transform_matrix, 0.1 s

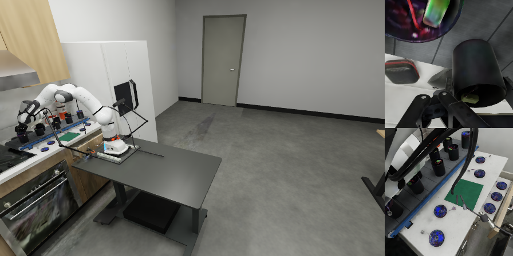R 732 302 294, 50 17 -85, -35 94 -1, 62. Camera -1264 1089 1081, 33 -83 -45, -93 -37 0
matrix: -0.793 -0.349 0.499 0.732 -0.302 0.937 0.175 0.302 -0.528 -0.012 -0.849 0.294; gripper: 0.062

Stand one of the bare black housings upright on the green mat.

matrix: -0.709 -0.367 0.603 0.752 -0.324 0.928 0.184 0.288 -0.627 -0.065 -0.777 0.303; gripper: 0.022
